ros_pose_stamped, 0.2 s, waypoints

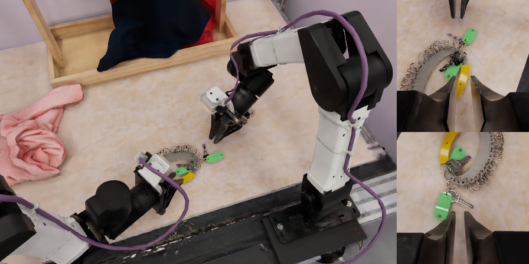R 248 -149 51, -30 79 -54, 93 37 2, 13. L 167 -26 59, 49 -84 -24, -87 -50 0, 20. Camera -118 3 724, 50 -15 -85, -30 -95 -1
right_pose: {position: {x: 0.2478, y: -0.1489, z: 0.0511}, orientation: {x: -0.489, y: -0.730, z: -0.277, w: 0.390}}
right_gripper: {position: 0.0133}
left_pose: {position: {x: 0.1666, y: -0.0261, z: 0.0591}, orientation: {x: 0.681, y: -0.395, z: 0.536, w: 0.307}}
left_gripper: {position: 0.0201}

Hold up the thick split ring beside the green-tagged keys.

right_pose: {position: {x: 0.2412, y: -0.1369, z: 0.0528}, orientation: {x: -0.486, y: -0.714, z: -0.288, w: 0.414}}
right_gripper: {position: 0.0128}
left_gripper: {position: 0.0195}
